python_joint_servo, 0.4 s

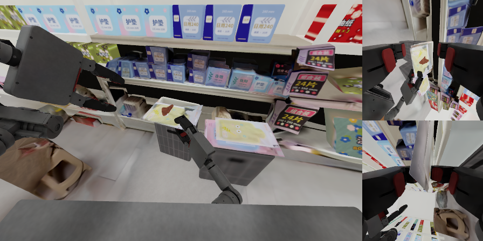R joints 88 -114 57 78 -1 9 -111, 656 40 570, 84 53 14, 13 7 -99, 2. L joints -166 -79 109 -123 -55 135 -131, 616 313 752, 64 -27 -72, 64 -32 70, 106. Torso joints 113. Base. Camera 133 3 1046, 73 2 -68, 2 -100 0
right.servo_j([1.542, -1.990, 0.990, 1.358, -0.023, 0.156, -1.931])
right.gripper.move(0.002)
left.servo_j([-2.894, -1.373, 1.908, -2.152, -0.960, 2.359, -2.284])
left.gripper.move(0.106)
torso.move(0.113)
base.move(0.000, 0.000, 0.000)

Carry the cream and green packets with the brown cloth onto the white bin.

right.servo_j([1.541, -1.993, 0.991, 1.363, -0.025, 0.152, -1.930])
right.gripper.move(0.088)
